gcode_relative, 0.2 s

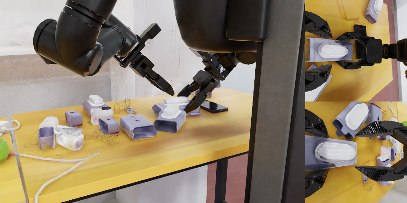R 316 -80 18, 12 70 -71, 99 -17 0, 74. L 319 -34 85, -11 -71 -70, -99 15 0, 65. Camera -528 491 309, 85 -46 -25, -48 -88 0

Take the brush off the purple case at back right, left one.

T1 G91 G1 X0.0 Y0.0 Z0.0 A0.0 B0.0 C0.0 S69.7
T2 G91 G1 X0.3 Y-2.4 Z-1.7 A0.4 B0.0 C-0.3 S64.6
